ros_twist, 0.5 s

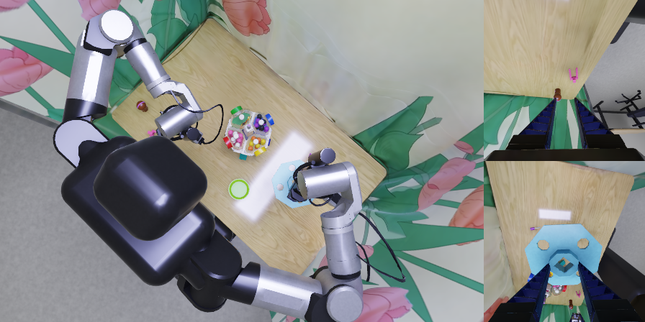R 315 -245 260, 0 1 -100, -98 -17 0, 54. L 172 225 153, -13 33 -94, -97 -25 4, 39. Camera 157 -153 1235, 9 8 -99, 68 -73 0

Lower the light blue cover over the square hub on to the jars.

right_twist: {linear: {x: 0.022, y: 0.118, z: 0.012}, angular: {x: 0.00, y: 0.00, z: 0.15}}
right_gripper: {position: 0.014}
left_twist: {linear: {x: -0.060, y: 0.046, z: -0.088}, angular: {x: 0.19, y: 0.00, z: 0.14}}
left_gripper: {position: 0.038}
